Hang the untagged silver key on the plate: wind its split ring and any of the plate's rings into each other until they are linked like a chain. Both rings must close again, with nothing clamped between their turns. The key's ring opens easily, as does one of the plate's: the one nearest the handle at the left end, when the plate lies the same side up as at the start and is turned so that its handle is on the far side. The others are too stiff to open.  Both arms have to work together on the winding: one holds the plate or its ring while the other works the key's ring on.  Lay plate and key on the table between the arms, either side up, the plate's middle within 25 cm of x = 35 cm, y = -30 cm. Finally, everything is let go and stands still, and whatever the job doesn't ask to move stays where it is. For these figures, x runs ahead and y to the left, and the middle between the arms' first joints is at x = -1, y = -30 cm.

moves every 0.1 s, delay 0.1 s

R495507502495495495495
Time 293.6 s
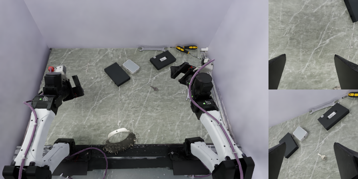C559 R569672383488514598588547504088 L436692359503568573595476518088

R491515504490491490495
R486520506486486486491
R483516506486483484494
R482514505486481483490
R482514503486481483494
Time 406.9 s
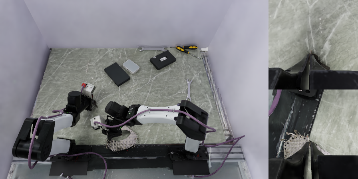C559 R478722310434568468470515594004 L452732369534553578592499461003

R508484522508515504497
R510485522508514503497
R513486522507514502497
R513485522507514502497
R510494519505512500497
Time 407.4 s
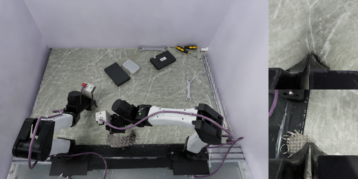C559 R481711314426565484482504598004 L452732369534553578592499461003

R508503515503509498497
R506512513501507496497
R505516511501505495497
R505516510500505496497
R505516509500504496497
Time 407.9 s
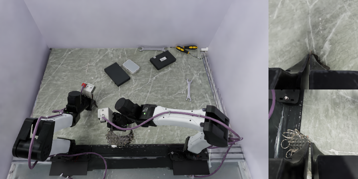C559 R482707316423563490488500599004 L452732369534553578592499461003

R505515508500504496497
R502511506500502497497
R499507503
R499504501
hold
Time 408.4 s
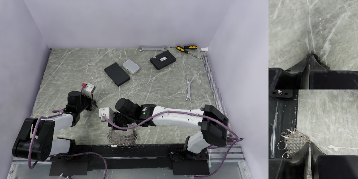C559 R483711318426567493491501600004 L452732369534553578592499461003

R499498500
R499497500
R499498500
R499498500
R499498500
R499498500
R499498500
R499498499
R499498499
R506486505501501502497
R514475511501502503497
R522464517501503504497
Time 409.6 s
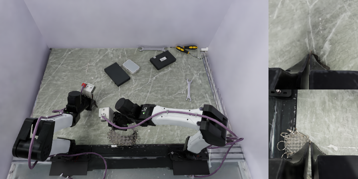C559 R484711319426567494492501600004 L452732369534553578592499461003

R526456518501502505497
R526456518501501506497
R525458517500500505497
R525464520500500505497
R525467521500500504497
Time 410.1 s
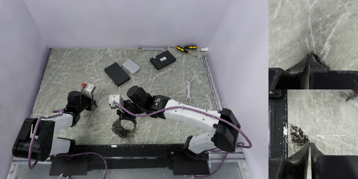C559 R493698329422562500500500600004 L452732369534553578592499461003

R525470524501500505497
R525471525501500505497
R524473528501499506497
R522475529501499507497
R514479517501497506497
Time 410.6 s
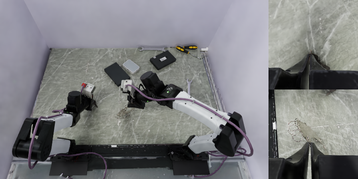C559 R503691341420560505507500600004 L452732369534553578592499461003

R512483517501497506497
R512485519501496506497
R508487515501496505497
R509490522501498505497
R506494521500498505497
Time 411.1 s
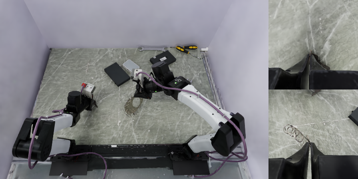C559 R511687354417555510512499599004 L452732369534553578592499461003

R503498523500498506497
R500502526501500507497
R487507519502499507497
R477511513503498508497
R470520507502499508497
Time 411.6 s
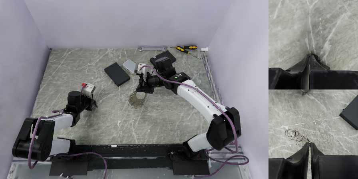C559 R513689364415551513515500599004 L452732369534553578592499461003

R466527504500500507497
R462527502501501507497
R463528504501503506497
R465529506501505506497
R466529508502506506497
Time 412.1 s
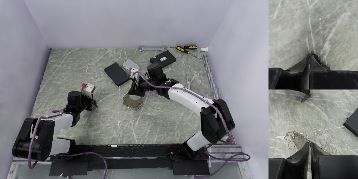C559 R502701365412546512514500599004 L452732369534553578592499461003

R467529508502507507497
R468529507502507507497
R469529507502507507497
R469528507503507507497
R469527507503507508497
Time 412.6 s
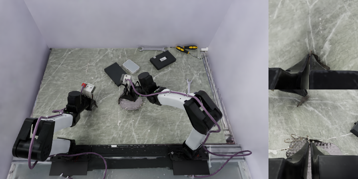C559 R492715366411543517519501598004 L452732369534553578592499461003

R471525506503507508497
R478514505503506507497
R481509505503505507497
R483505504504505507497
R483508503503504506497
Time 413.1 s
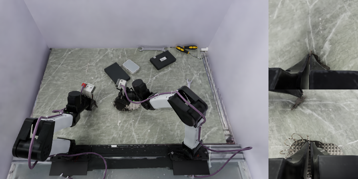C559 R485725368410538522525501597004 L452732369534553578592499461003

R486509500502503504497
R488508499501503504497
R489504501501503504497
R489504500501503504497
R490506499501502504497
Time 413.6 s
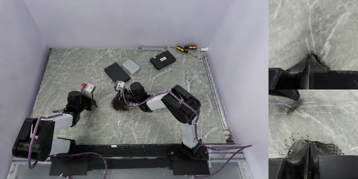C559 R481729369410535525527500596004 L452732369534553578592499461003

R489505499501502504497
R489504499501502504497
R490502499501502503497
R491499499501502503497
R492496499501501503497
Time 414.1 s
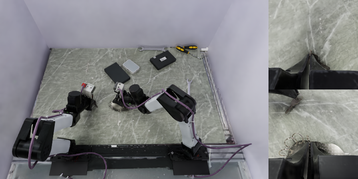C559 R480733369410534527529501596004 L452732369534553578592499461003

R493495499501501503497
R494496499
R494497499
R494497499
R496498499
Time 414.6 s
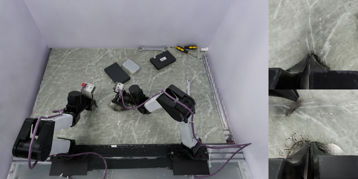C559 R479732369409532527529501596004 L452732369534553578592499461003

R498498501
R499498502
R500498502
hold
hold
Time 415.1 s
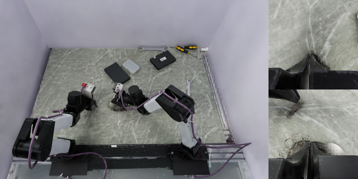C559 R478732368409532528530501596004 L452732369534553578592499461003

L505500501499500502497
L510501502499499504497
L514501503499499505497
L517501503499499505497
L514504502497498505497
L512506501497497506497
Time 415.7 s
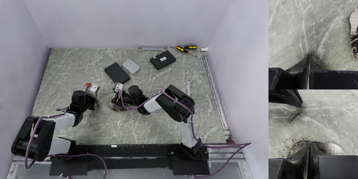C559 R478732369409531528530501596004 L457731369533553578591503459003

L511506501497497506497
L510507500497497505497
L508506500497496504497
L507506499497496504497
L507505499497497504497
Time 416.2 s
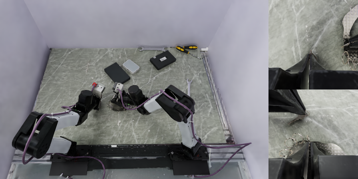C559 R478731369409531528530501596004 L461732370529556578591509459003

L508505499497497504497
L506506499497497503497
L503506499497497502497
L500506499497498501497
L499505500498498501497
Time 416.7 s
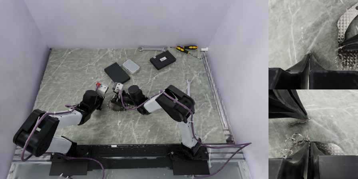C559 R478731369409531528530501596004 L464732370527557578591512460003

L500505500
L500504500
L501503500
L502501500
hold
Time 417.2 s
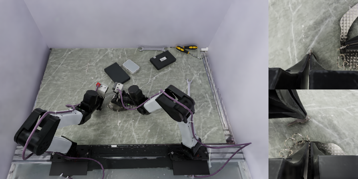C559 R478732369409532528530501596004 L464733370525558577592512461003

hold
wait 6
L500502499
L500503499
L500505499500500501497
L500505500
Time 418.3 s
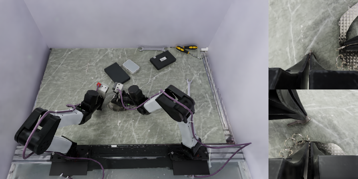C559 R478732369409532528530501596004 L464734369525559577592512461003

L500504500501500502497
L499504501
L499506500501500502497
L499507499
L498507498
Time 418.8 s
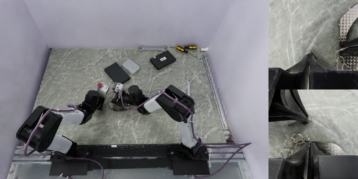C559 R478732369409532528530501596004 L465734370524558578592513462003

L498507496
L497507495
L497507495
L497507495
L497507495
L497507495
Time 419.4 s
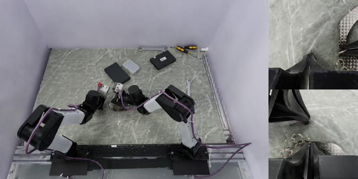C559 R478732368409532528529501596004 L465734371524557578592513462003

L497507494
L497507494
L497507494498501503497
L497506495498501503497
L497506495498500503497
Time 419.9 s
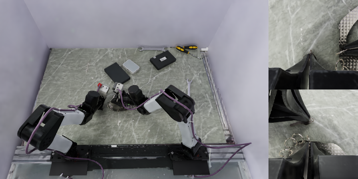C559 R478732368409532528529501596004 L465734371524556579592514462003

L497506495497500502497
L497506495497500502497
L497506495497500501497
L497506495497500501497
L497506496
L497506496
L497505496
L498505496
L498505496
L498505496
L498505497
L498505496
L498505496
L498505496
L498504497
L499504497
L499504497
L498504497
L497504498
L496504498
L495504499
L494504499
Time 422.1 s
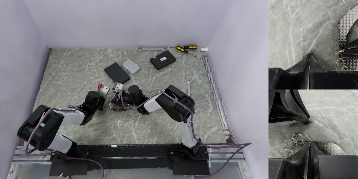C559 R478732368409532528529501596004 L465734371524556579591515462003

L493504499
L492504500
L492504500
L493504499
L494504499
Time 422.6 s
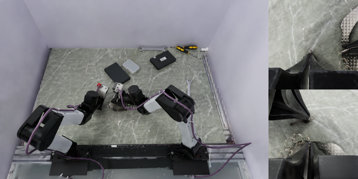C559 R478732368409532528529501596004 L464734371525556579591514461003

L495504498
L495504499
L495504499
L495504499
L495504499
L495504499
L495504499
L495504499
L495504499
L495504499
L495504498
L495502499
L495499498
L497499495499500501497
L498500491499501501497
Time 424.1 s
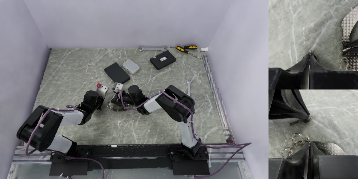C559 R478732368409532528529501596004 L463734371525556579591514461003

L500500489500503501497
L502500488500504501497
L503500487500504500497
L506500487500505500497
L508500487499506500497
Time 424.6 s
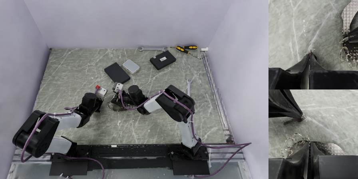C559 R478732368409532528529501596004 L462734367525557578590516460003

L509500488499506499497
L509500489499506499497
L510500489499506499497
L511500488499507498497
L512500488499507498497
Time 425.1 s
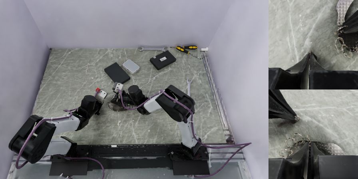C559 R478732368409532528529501596004 L462734364527558577588517457003

L511500491499506498497
L511500494499505498497
L510499496499504497497
L510500496499504497497
L510500496499504497497
L510499496499504497497
L509499497499504497497
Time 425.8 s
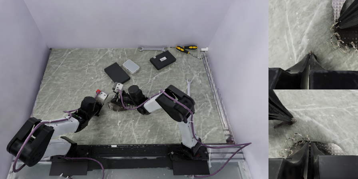C559 R478732368409532528529501596004 L462734362528558577587518455003

L509499497499503497497
L508499498499503497497
L507500498499503498497
L507499498499502498497
L506499498499502498497
